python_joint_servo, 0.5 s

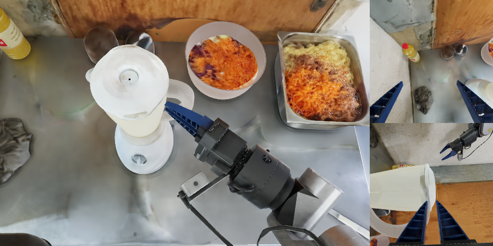R joints -29 -133 59 -131 119 60 29, 353 -212 411, 61 79 2, -1 -2 100, 17. L joints 24 164 39 -55 -31 -71 -94, 537 219 506, 57 -8 -82, -14 -99 0, 101. Camera 156 -211 873, 35 -5 -94, -1 -100 5
right.servo_j([-0.512, -2.327, 1.028, -2.282, 2.081, 1.045, 0.510])
right.gripper.move(0.017)
left.servo_j([0.414, 2.859, 0.681, -0.957, -0.545, -1.234, -1.649])
left.gripper.move(0.101)

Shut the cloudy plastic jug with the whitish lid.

right.servo_j([-0.507, -2.346, 1.055, -2.273, 2.095, 1.081, 0.519])
right.gripper.move(0.018)
